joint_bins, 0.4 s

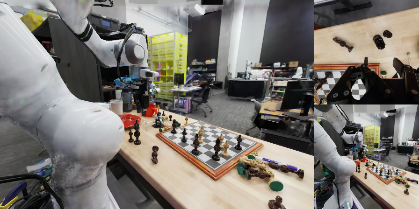R joints 14 -32 19 -152 9 122 38, 310 203 161, -1 -4 -100, 21 98 -4, 58. Camera -33 -309 361, 64 73 -25, 75 -66 -1

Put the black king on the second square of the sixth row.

131 123 129 126 131 125 130 176
